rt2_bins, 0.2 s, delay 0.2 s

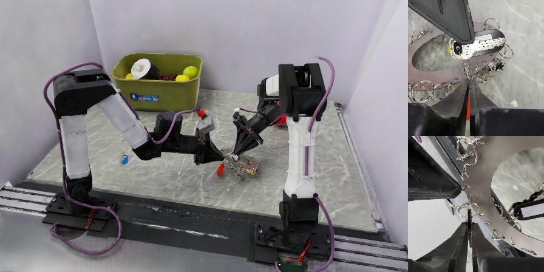R 235 -128 100, -45 69 -57, 19 -55 -81, 4. L 208 -80 95, 28 -94 -20, -96 -29 1, 2. Camera -452 -143 705, 77 14 -62, 17 -98 0

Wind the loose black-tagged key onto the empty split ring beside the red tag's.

0 128 128 128 128 128 128 255 128 128 128 128 128 128 255
